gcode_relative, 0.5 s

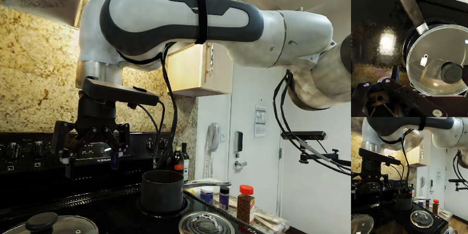R 660 262 299, 1 0 -100, 22 97 1, 87. Camera 344 513 418, 47 -88 1, -88 -47 5

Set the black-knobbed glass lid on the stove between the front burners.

G91 G1 X8.5 Y25.9 Z2.4 A-0.3 B-2.9 C5.5 S87.7
